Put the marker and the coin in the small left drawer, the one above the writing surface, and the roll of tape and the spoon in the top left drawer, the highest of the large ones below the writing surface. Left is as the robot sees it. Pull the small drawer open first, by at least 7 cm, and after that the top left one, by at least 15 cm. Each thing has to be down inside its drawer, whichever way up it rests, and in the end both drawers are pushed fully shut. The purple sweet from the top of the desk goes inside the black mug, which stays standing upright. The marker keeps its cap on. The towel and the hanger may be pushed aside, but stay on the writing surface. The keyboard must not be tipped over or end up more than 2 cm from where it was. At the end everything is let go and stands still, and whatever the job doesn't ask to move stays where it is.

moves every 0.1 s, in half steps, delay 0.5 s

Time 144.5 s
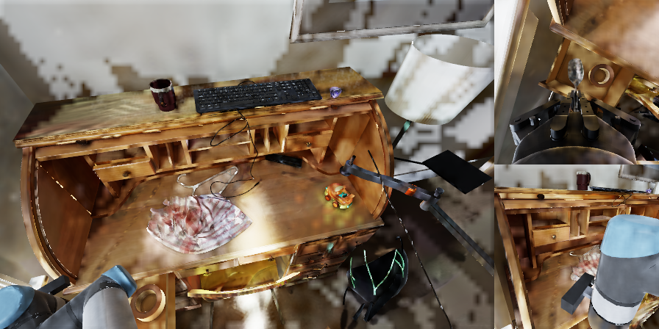C547 R380700279496600504580500560007

R488526503
R486532503
R488526503
R488526503
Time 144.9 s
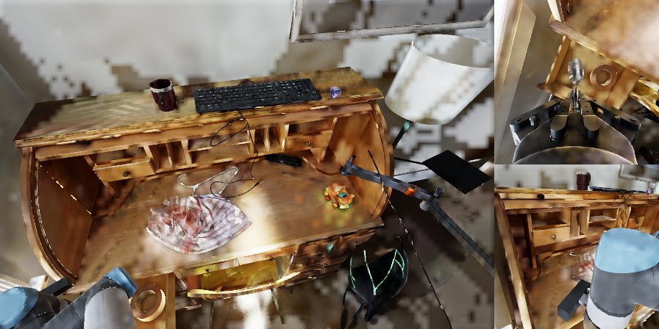C547 R378706280497600504580500560007

R488524505
R486530507
R488524505
R488526505
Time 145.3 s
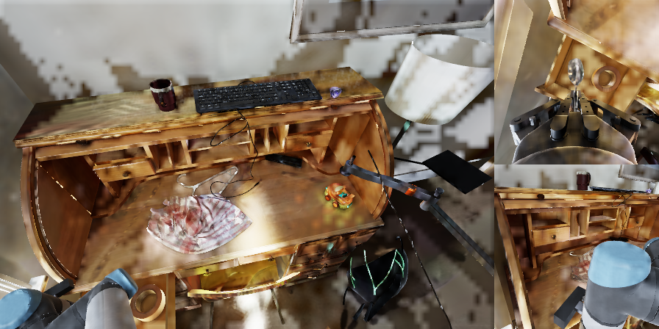C547 R377711280497600504580500560007

R488526505
R486530507
R486524507
R489522509502502502493
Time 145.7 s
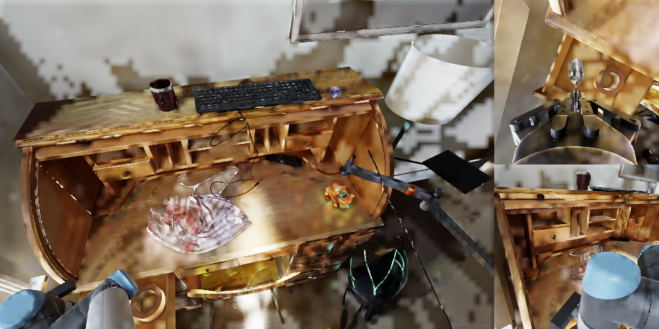C547 R375716281497600504580500560007

R489524513
R489528515504502502493
R491524513
R493520516504504502493
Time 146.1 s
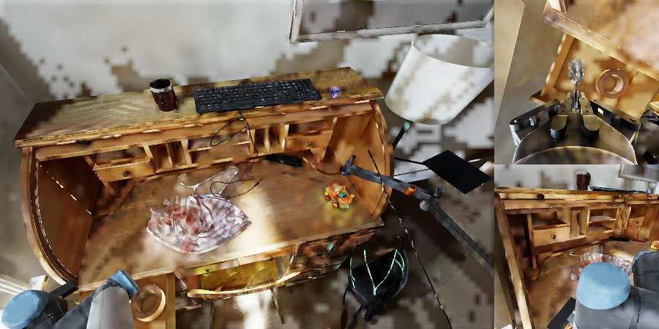C547 R373721282497600504580500560007

R493518520504504502493
R492522527504506504493
R493518522504504504493
R493518524504506504493
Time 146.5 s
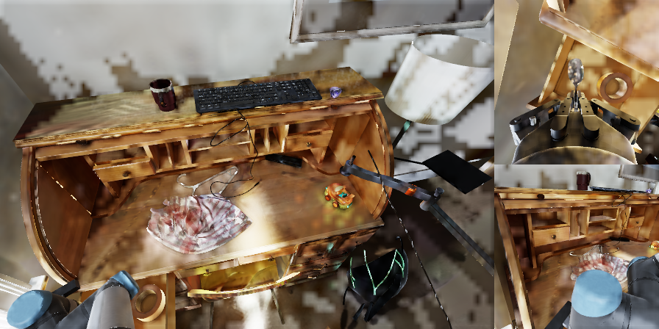C547 R371725284496600505581500559007

R495516524506506504493
R496520528506506504493
R495518524504506504493
R497522522506506504493
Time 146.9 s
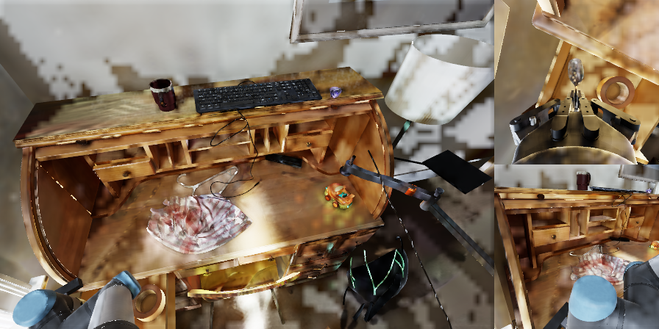C547 R369729288494600508582500557007

R497524520508506504493
R497526522510506505493
R497522516508504504493
R499526510508504506493
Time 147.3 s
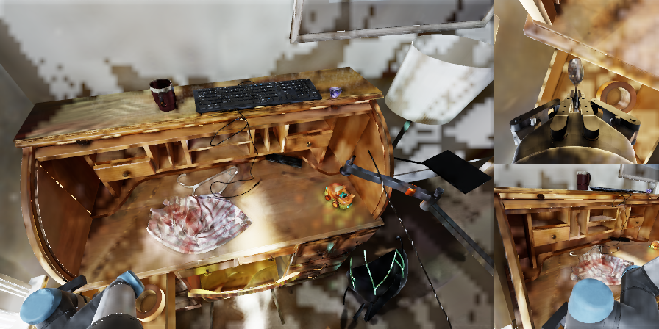C547 R369732291492599511584500555007

R500530506510504505493
R500534504512504507493
R500528502512502505493
R500530500512502507493
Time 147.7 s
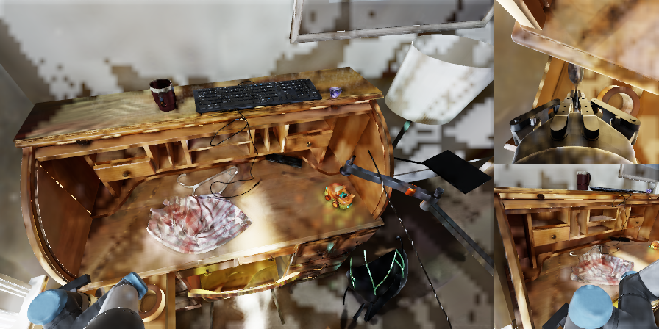C547 R368736296490598517586500551007

R500532500512504507493
R500534500512504507493
R502528498510504505493
R502528498510502505493
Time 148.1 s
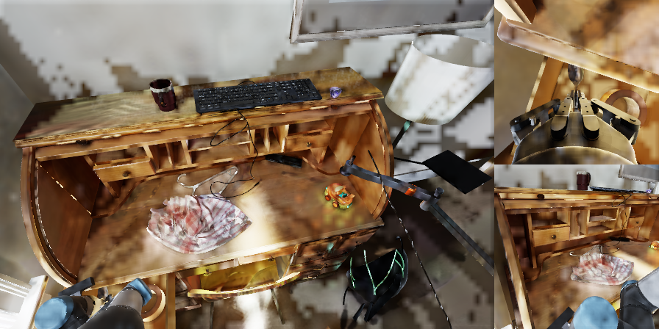C547 R367741297487596523587500550007

R502532498512502507493
R500536500514502507493
R500530498512504507493
R500524498506502504493
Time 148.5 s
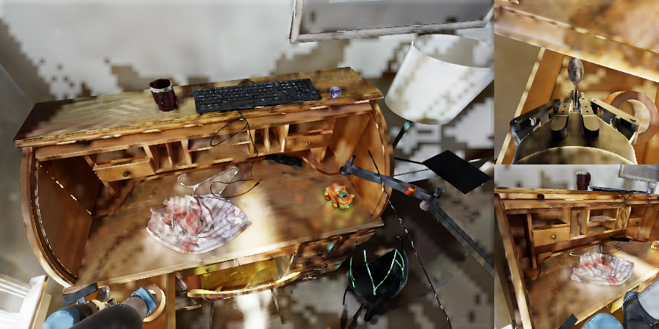C547 R367746297483594531588500548007

R502520498
R502518500
R500514500
R500510502
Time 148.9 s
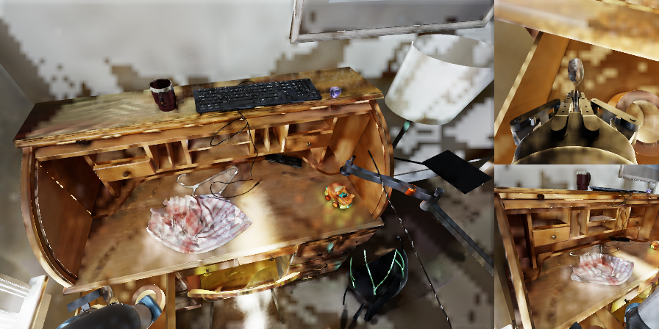C547 R367751298479590539588500547007

R500508500
R500504500
R500504500
R502504500500500500514
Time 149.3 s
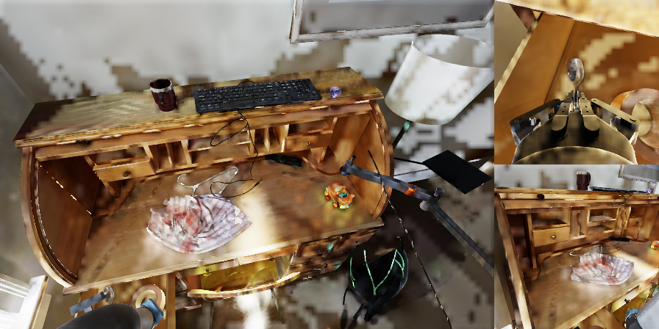C547 R367755297479589540589500546007

R502504500500500500513
R502504500500500498513
R502504500
R502490498
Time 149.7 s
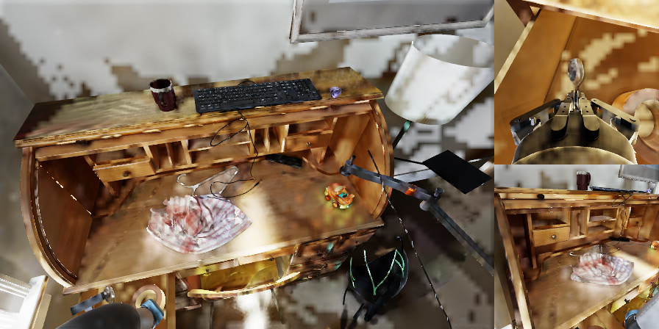C547 R367756297478589540589500546007

R502478494
R502466494
R502476496
R502472498
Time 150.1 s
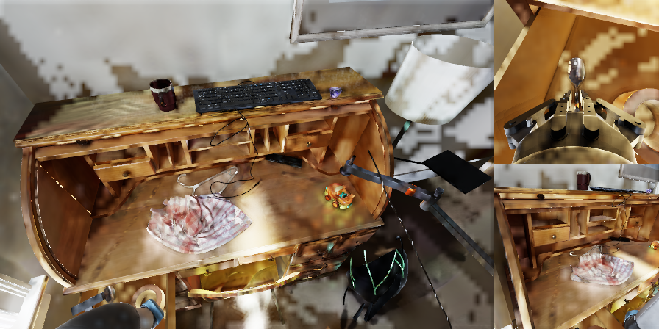C547 R367756298479589540589500546020

R504470496500502502500
R506460494
R504472496
R504472498502502500500
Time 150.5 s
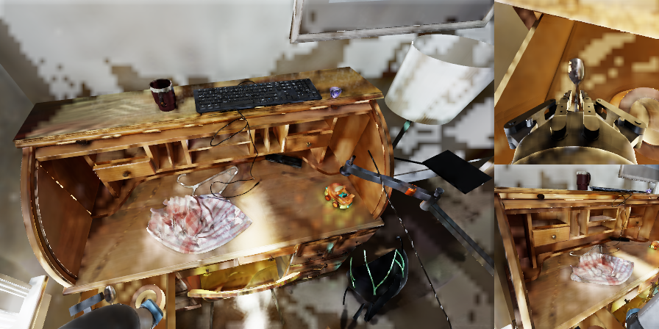C547 R368753297479589540589500546020

R506472498504504502500
R510462495504506502500
R506472496
R506470496
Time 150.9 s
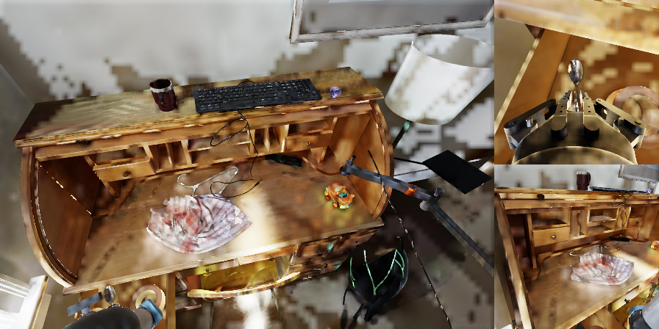C547 R369749296479589540589500546020

R508470496502502502500
R512462493504504502500
R508474498
R502484500
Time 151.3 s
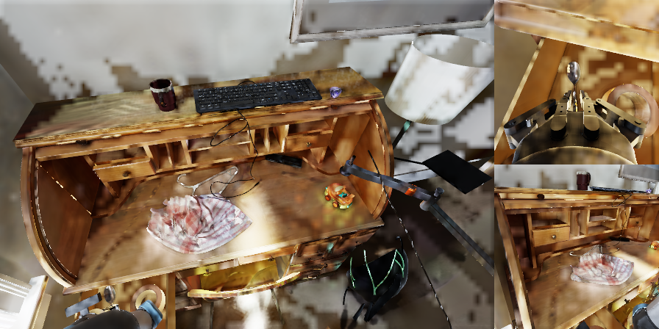C547 R370744295480588542590500543020

R498492500
R498492500
R498492500
R498494502
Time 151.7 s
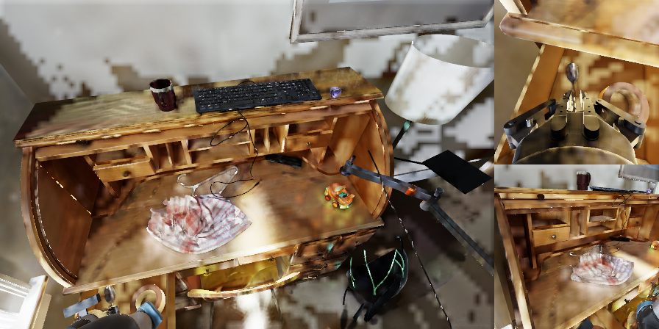C547 R372740294480588544591500542020

R498496500
hold
hold
hold
hold
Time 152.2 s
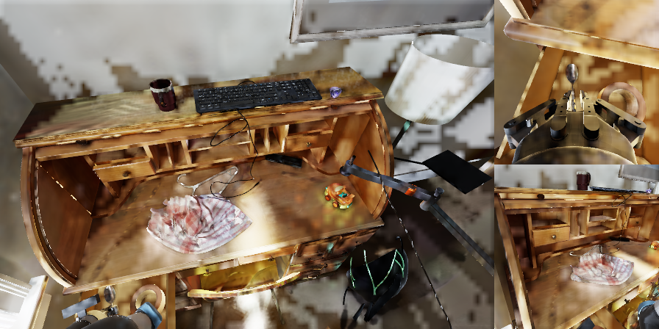C547 R372740294480588544591500542020

R511472481500506500500
R538412440500518500500
R570366400500528500500
R570378404500526500500
R541438447500514500500
R511484485
R500504498
R500504498
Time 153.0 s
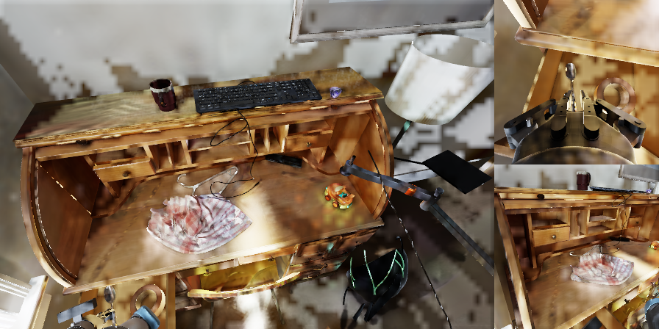C547 R376730287483588545593500536020

R502504498
hold
hold
hold
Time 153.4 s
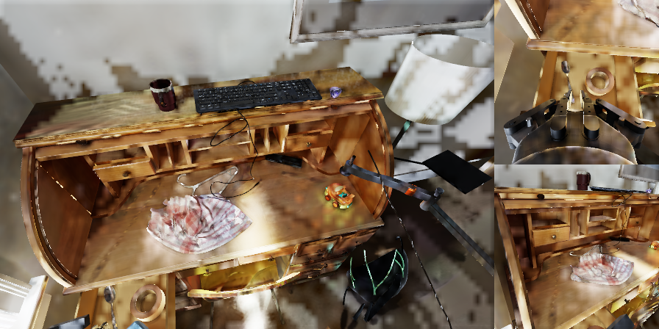C547 R383719278487587547596500527020

hold
R511504487500504500500
R541508453502512500500
R579512413504524500500
R606508393508530502500
R606502401508530504500
R578498433508520504500
R534496470504510502500
R507496492
R498494500
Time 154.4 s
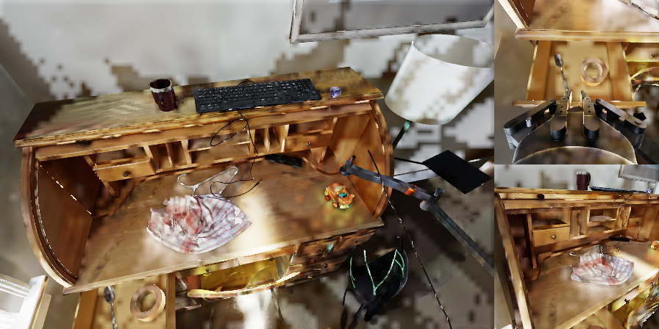C547 R395721265493587549599499515020

R498494500
R498496500
R498496500
hold
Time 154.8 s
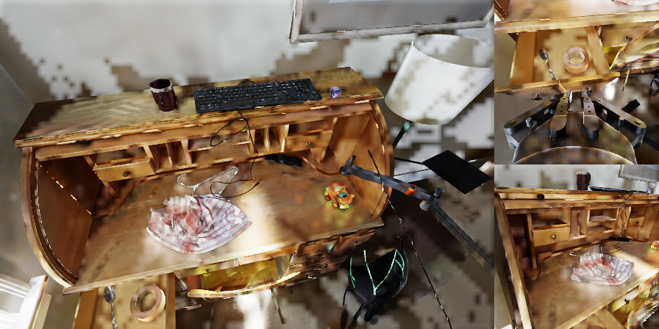C547 R405722257497585553600499506020

hold
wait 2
R500512502
R500524502
R502534504
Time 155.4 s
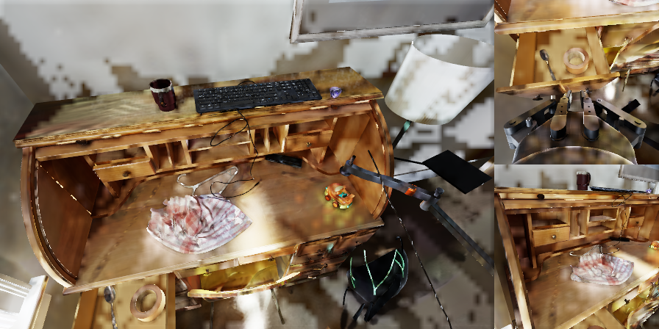C547 R405721257497585553600500506020

R504530504
R504532504500500500494
R504534502500500500494
R504538504500500500494
R504532504
R504534504
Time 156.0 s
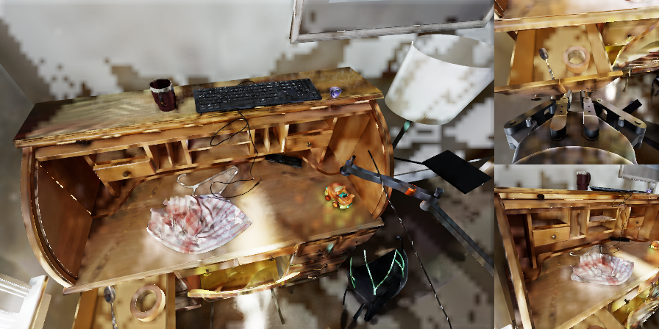C547 R405724257497585553600500506020

R504534504
R504538504
R504532504
R503530510500500498495
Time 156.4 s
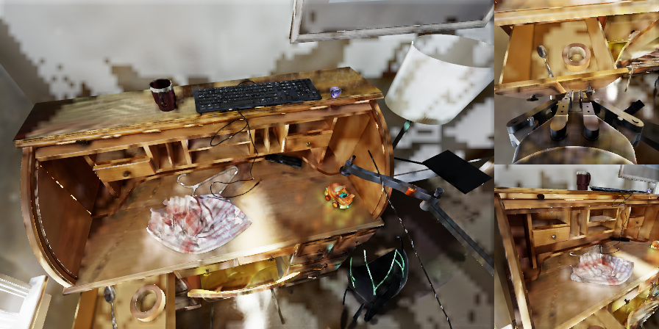C547 R405730258496584553600501506014

R501530516500500500495
R499532522502500500495
R501526518
R499516522
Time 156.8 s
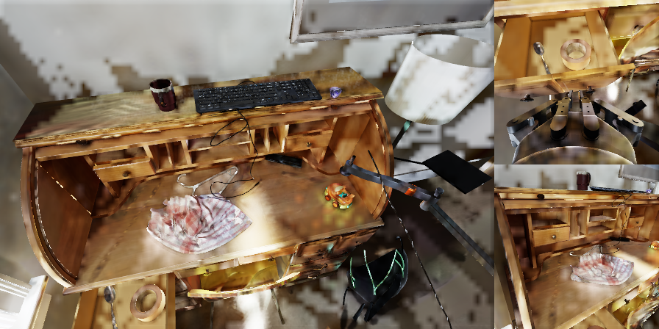C547 R405736258496584553600500506014

R498508526502500500500
R494508534
R496508530504500500500
R496506530
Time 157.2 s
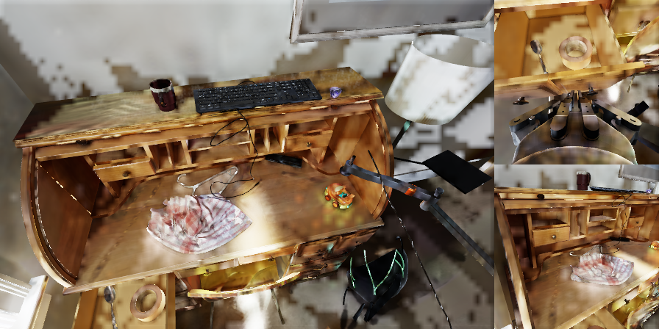C547 R405740261496584554600501506009

R498504530504500500500
R496504534504500500500
R498504530
R496504530504502498500
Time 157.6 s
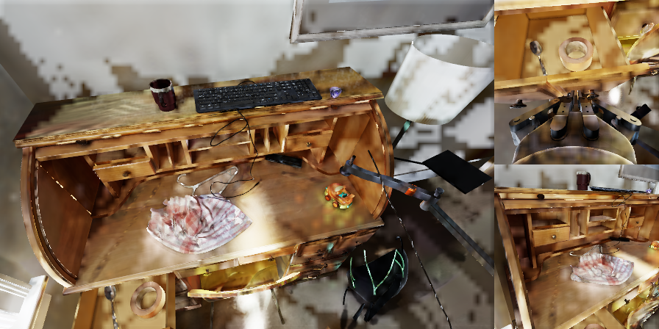C547 R404741266496583555600501507009

R496504532504502500500
R496504536506500500500
R498504532
R498504530504500500500
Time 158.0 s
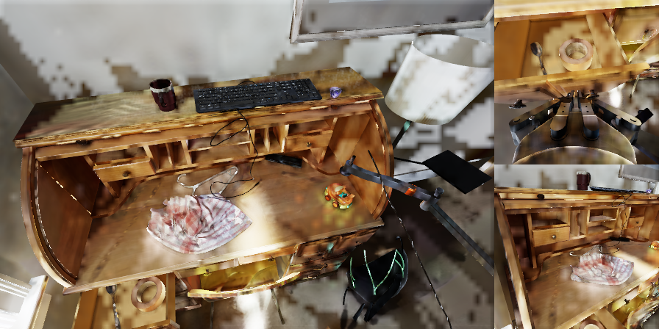C547 R403741271495582557600501507009

R496504532
R496504534504502500500
R496504532
R498504530506500500500
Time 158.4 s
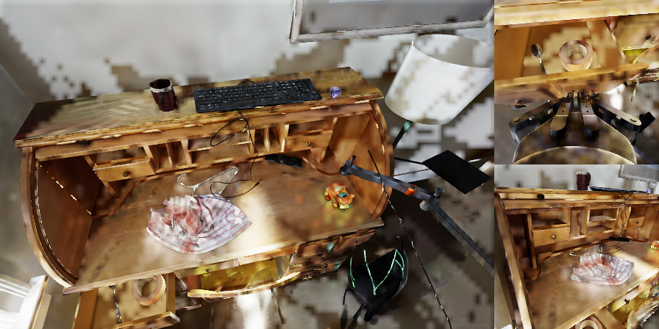C547 R402741276496580560600501507008

R498504532
R496504534506500500500
R496504532
R496504532
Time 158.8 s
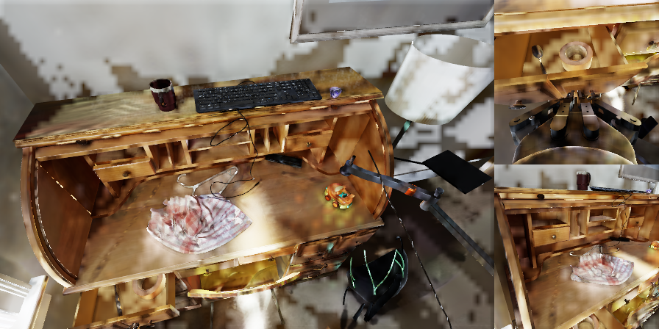C547 R401741282496579561600501506008

R498504532504500500500
R496504534
R498504530504500500500
R498504532504500500500
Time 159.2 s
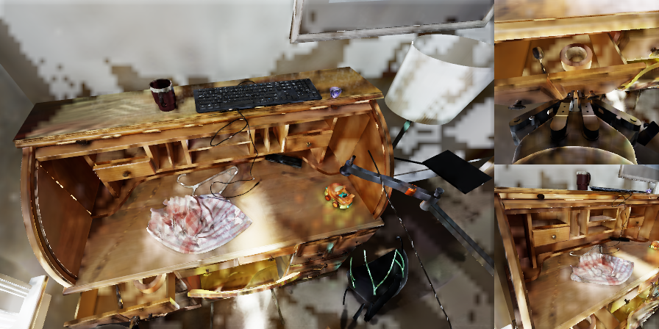C547 R400741287495577564600501507008

R498506532
R496506534504502500500
R498504530
R498504530504502500500
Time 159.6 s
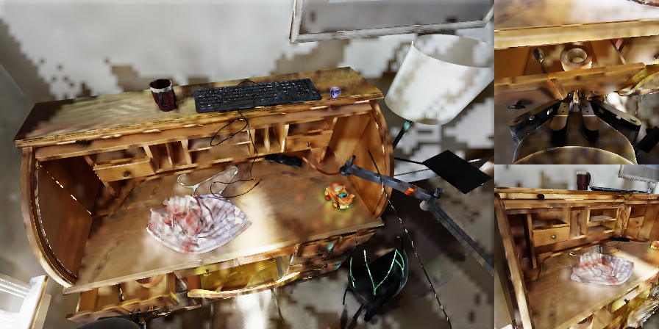C547 R398741293495575566600501507008

R498504532504500498500
R496506534506500500500
R498504532
R498504530504500500500
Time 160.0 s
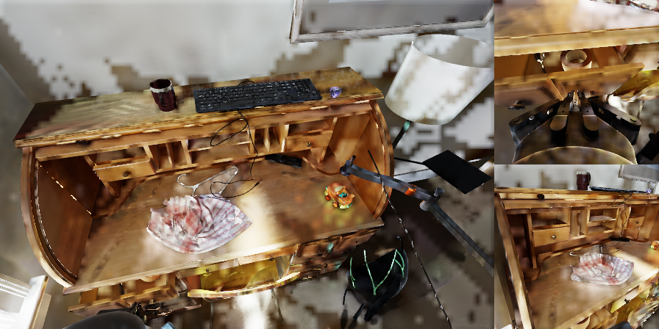C547 R397741299495573568600501506008

R498504532
R496506534504500500500
R498506532
R499506524
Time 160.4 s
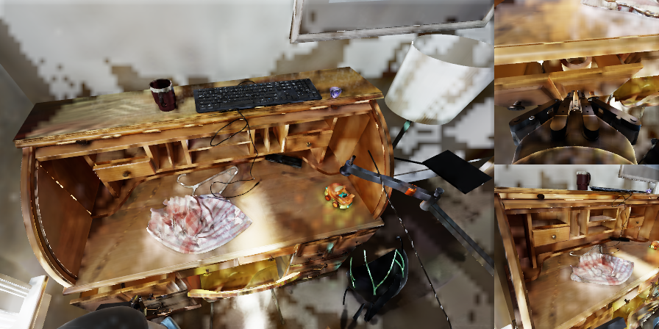C547 R396741304495572570600500506008

R499504520
R501506514
R501506512
R502506506
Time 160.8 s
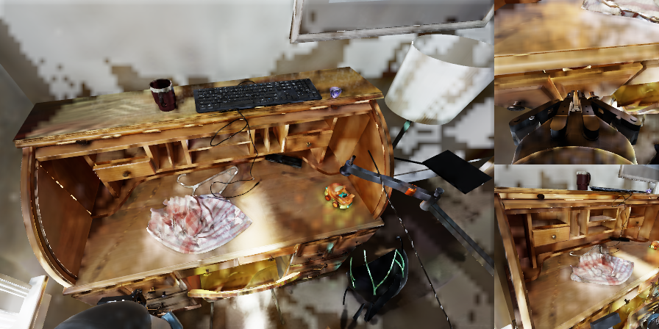C547 R395741309495570571600500507008

R500500500
R500500500
R503496490
R507500488
